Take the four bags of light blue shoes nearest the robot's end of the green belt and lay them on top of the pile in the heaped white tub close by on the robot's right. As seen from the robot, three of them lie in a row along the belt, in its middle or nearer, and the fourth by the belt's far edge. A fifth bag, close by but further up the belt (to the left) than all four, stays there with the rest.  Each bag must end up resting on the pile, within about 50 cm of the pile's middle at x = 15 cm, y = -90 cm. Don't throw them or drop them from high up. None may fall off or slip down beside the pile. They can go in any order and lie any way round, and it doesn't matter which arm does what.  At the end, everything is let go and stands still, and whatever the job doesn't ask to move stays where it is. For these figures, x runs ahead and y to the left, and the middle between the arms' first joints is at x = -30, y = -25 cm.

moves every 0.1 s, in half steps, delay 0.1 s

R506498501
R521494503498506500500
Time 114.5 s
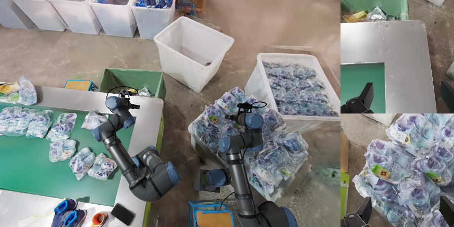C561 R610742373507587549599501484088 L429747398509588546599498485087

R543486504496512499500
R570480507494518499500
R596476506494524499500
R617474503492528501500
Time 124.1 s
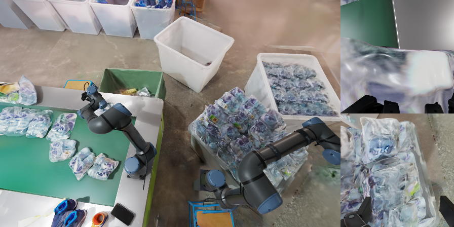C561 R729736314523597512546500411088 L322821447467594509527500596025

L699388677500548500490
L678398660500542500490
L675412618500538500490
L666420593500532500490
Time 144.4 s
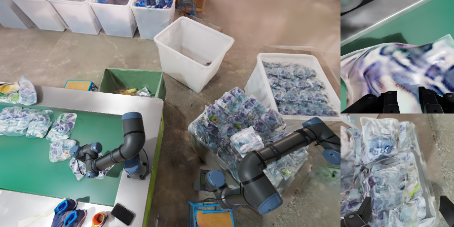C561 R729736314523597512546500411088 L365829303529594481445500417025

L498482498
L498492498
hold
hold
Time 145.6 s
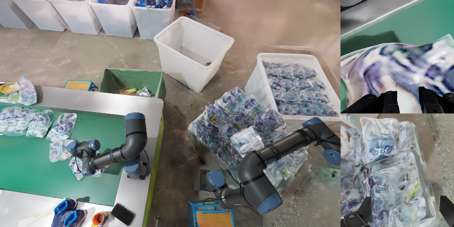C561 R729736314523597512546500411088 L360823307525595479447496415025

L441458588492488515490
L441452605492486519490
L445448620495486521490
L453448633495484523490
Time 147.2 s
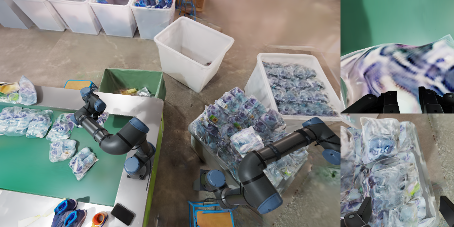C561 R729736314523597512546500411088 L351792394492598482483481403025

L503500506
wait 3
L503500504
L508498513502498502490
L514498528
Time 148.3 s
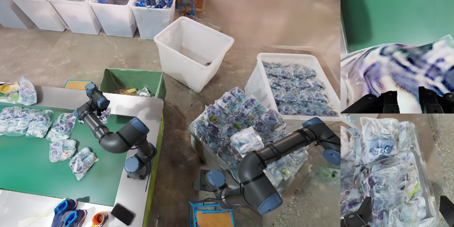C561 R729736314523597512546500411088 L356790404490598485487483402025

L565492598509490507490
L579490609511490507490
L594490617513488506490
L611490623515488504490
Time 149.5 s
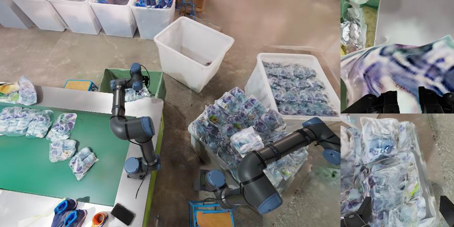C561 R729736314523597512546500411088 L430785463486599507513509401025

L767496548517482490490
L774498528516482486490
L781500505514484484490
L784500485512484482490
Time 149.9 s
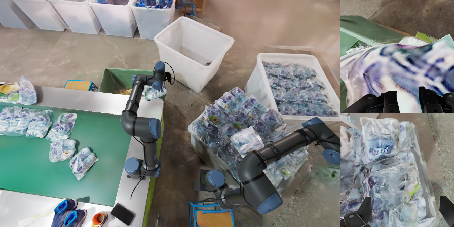C561 R729736314523597512546500411088 L479785471492598516525518405025

L785500460510484483490
L782502439510484481490
L776504417508486481490
L765506400505486479490
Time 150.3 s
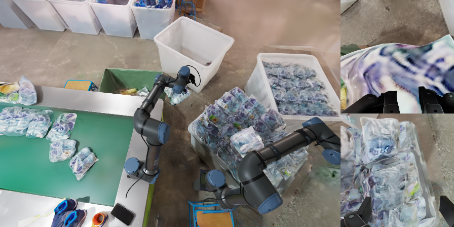C561 R729736314523597512546500411088 L530785464501597523536521409025

L753506384501486480490
L737506372499486480490
L722506360497488480490
L703506354498488482490
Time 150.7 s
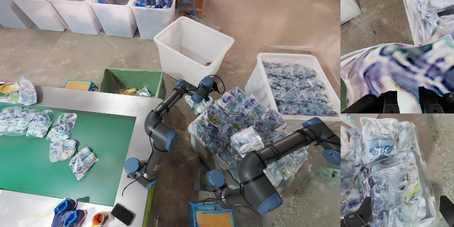C561 R729736314523597512546500411088 L576785442512596524547516413025

L684506351496490482490
L664506353496490484490
L643506358494492485490
L624506367494492487490
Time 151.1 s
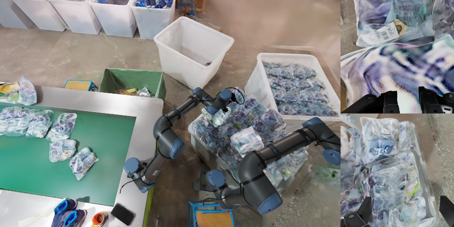C561 R729736314523597512546500411088 L609786415520595523554509416025

L603506379494494489490
L583506394495494491490
L563504415497496492490
L546504437497496494490
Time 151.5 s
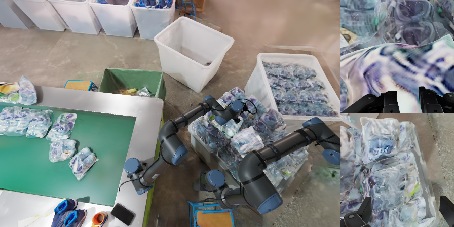C561 R729736314523597512546500411088 L627787394526594520557502418025

L527502462
L512502484
L501502496
hold
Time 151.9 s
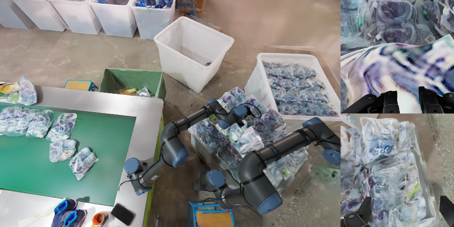C561 R729736314523597512546500411088 L631787387528594520559500419025

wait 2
L504512503
L507524505
L507524505
L507522505
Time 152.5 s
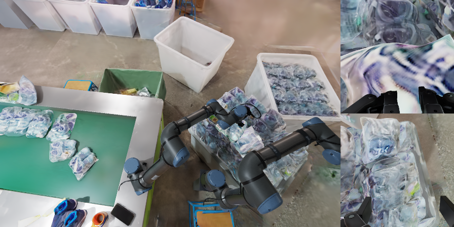C561 R729736314523597512546500411088 L632790388528594520559500419025

L507526507
L507522505
L507518505
L507516505
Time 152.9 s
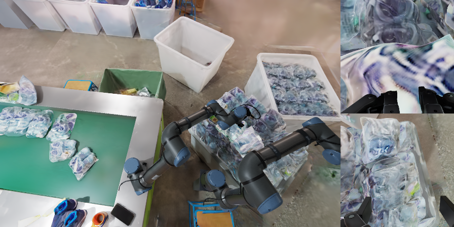C561 R729736314523597512546500411088 L633793389528594520559500419025

L505516505
L503512504
L500510502500500500530
L500506502500500500530
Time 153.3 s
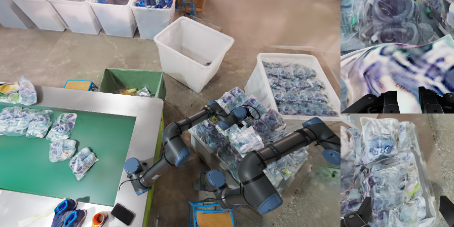C561 R729736314523597512546500411088 L634796389528594520559500419025

L500504502500500500530
L498504502500500500520
L496492501500500500507
L494478497
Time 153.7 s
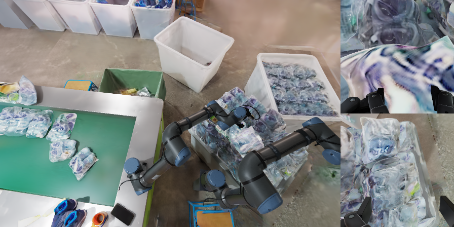C561 R729736314523597512546500411088 L634796389528594520559500419055

L493464495
L496464497
L496466497
L493464495
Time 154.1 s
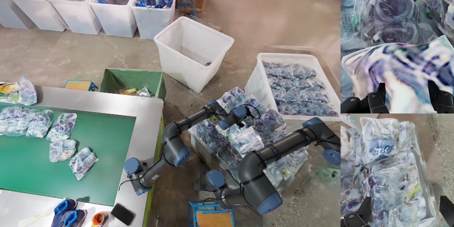C561 R729736314523597512546500411088 L633793389527594520559500419055

L493458493
L493466495
L495466495
L493464495
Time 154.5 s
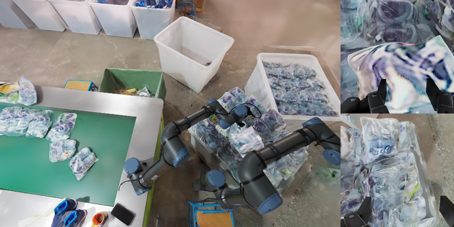C561 R729736314523597512546500411088 L632788388527594520559500419055

L493458493
L495466495
L497478496
L500488498
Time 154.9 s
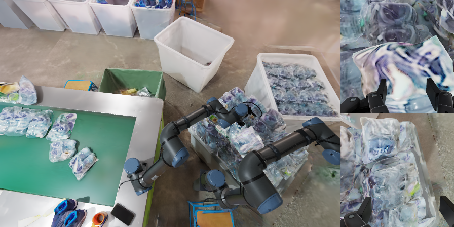C561 R729736314523597512546500411088 L631783387527594520559500419055

L500492498
L500492498
L500492498
L500492498
L500494498
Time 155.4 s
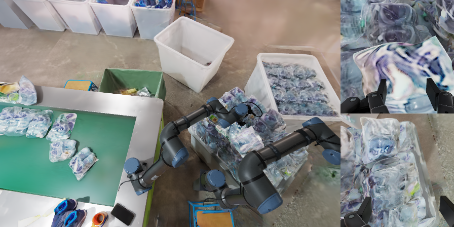C561 R729736314523597512546500411088 L631783387527594520559500419055

hold
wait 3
L495500509
L480502533500500502500
L457504572501500504500
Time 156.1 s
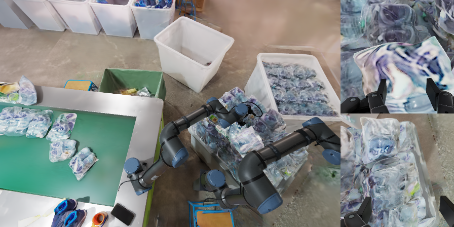C561 R729736314523597512546500411088 L630782388528594520558500419055

L428506614501498506500
L400510646501498508500
L370510675501498510500
L338512695500498512500
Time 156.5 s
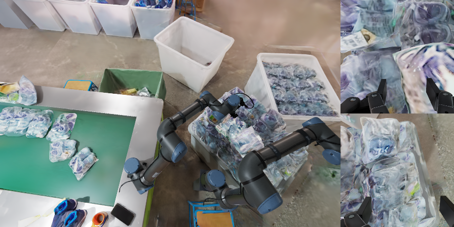C561 R729736314523597512546500411088 L617783408524595521559503419055

L303514708498496512500
L270516712498496514500
L344510636499498508500
L324510632497498508500
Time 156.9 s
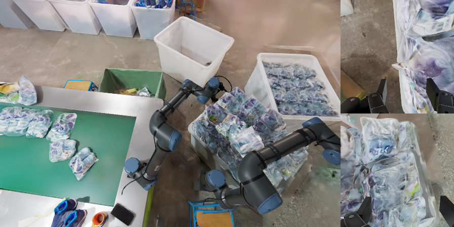C561 R729736314523597512546500411088 L582786444516597521560507421055

L279512642495496509500
L299512625495496509500
L285512611495498509500
L242514609493498507500
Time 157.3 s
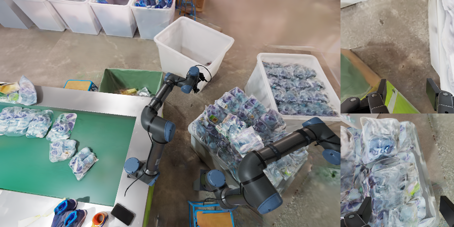C561 R729736314523597512546500411088 L548788467510598519561508421055

L268512595495498507500
L259512572495496505500
L219514559493498505500
L247512552492496503500
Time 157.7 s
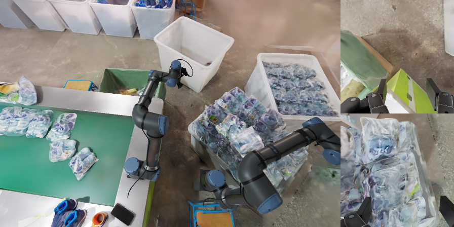C561 R729736314523597512546500411088 L505790482506599515562508422055

L249512525492498503500
L216514505492496501500
L246512501492498501500
L257512478492498499500
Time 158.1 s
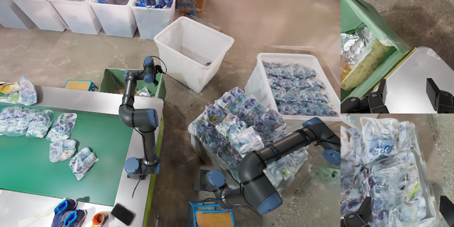C561 R729736314523597512546500411088 L453793488504599510564505423055

L235514450492498499500
L260512455494496499500
L280512434496498497500
L264514410495498495500
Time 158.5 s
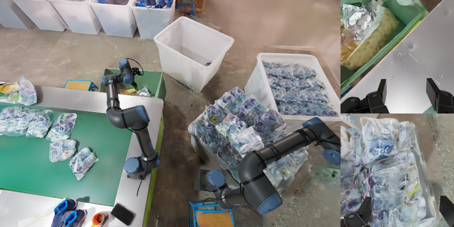C561 R729736314523597512546500411088 L411795481505600506565501424055

L291512417496498497500
L314510406495496495500
L309512382497496494500
L329510394497496494500
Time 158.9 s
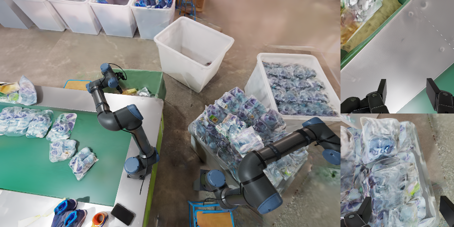C561 R729736314523597512546500411088 L375797465508600503566497425055

L352510390499498494500
L352510374499498494500
L311516323501496492500
L345512331501498492500
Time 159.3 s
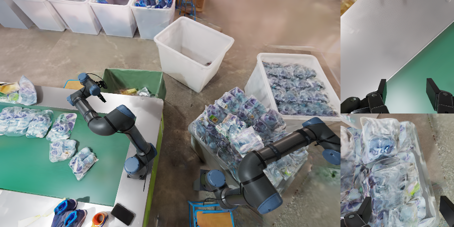C561 R729736314523597512546500411088 L343799441511599503567494426055

L370510344501498492500
L397510358501498492500
L419508378503496494500
L441506401503498496500
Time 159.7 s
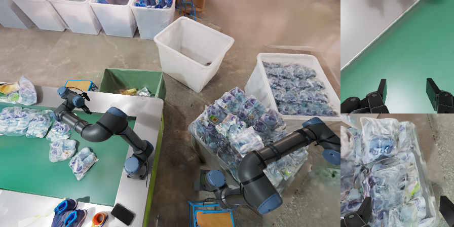C561 R729736314523597512546500411088 L320801414516599504568491427055

L458504427
L476504455
L489502479
L497502494
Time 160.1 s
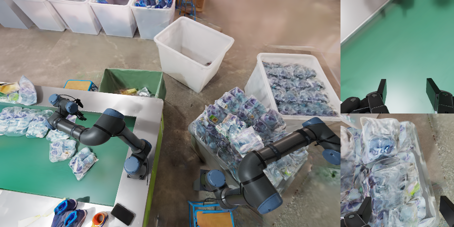C561 R729736314523597512546500411088 L314801401518598505568492427055

hold
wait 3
L490504483502498498500
L470520443
L449540388505496495500
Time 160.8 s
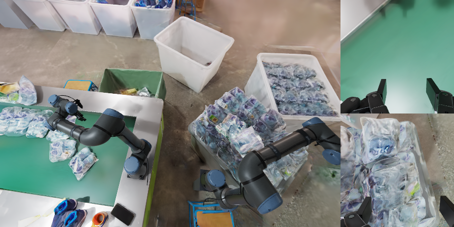C561 R729736314523597512546500411088 L312802399518598505568491428055

L435560331507496493500
L434570289509496493500
L447578263511496492500
L467582252513494494500
